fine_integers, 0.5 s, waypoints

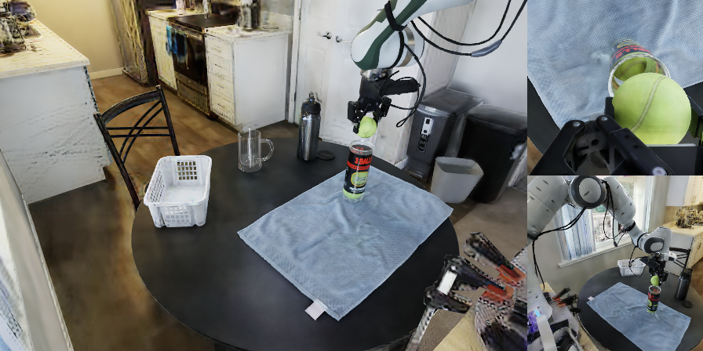R 654 -218 277, 0 0 -100, 28 96 0, 65. Camera 63 635 744, 67 -51 -55, -60 -80 1
65424,-21819,27666,4388,31076,51,6451

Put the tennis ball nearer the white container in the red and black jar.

65300,-21632,24857,4442,31109,-3,2401
